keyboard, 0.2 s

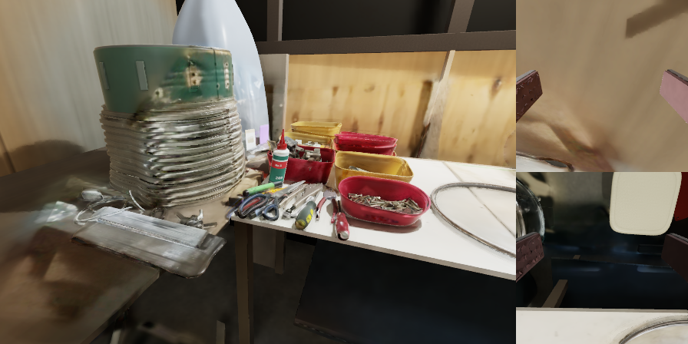R 722 165 15, -3 100 -7, -95 -1 32, 94. L -480 245 215, 2 100 -1, -100 2 1, 94. Base. Head 0 23. Camera 339, 0 38 93, 100 0 0

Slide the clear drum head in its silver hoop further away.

B 9 1 1.1
